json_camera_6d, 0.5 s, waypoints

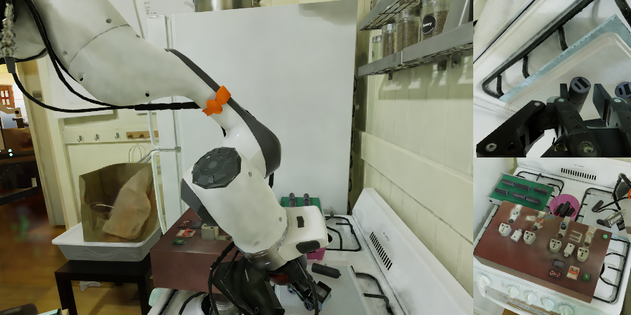R 137 261 523, 48 73 49, -58 -15 80, 31. Camera 420, -4 -98 -20
{"arm": {"position": [0.137, 0.261, 0.523], "rotation": [-0.656, 0.667, -0.354, -0.582, -0.148, 0.799], "gripper": 0.031}}

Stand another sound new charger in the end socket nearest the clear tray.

{"arm": {"position": [0.140, 0.264, 0.523], "rotation": [-0.653, 0.669, -0.355, -0.582, -0.143, 0.801], "gripper": 0.030}}
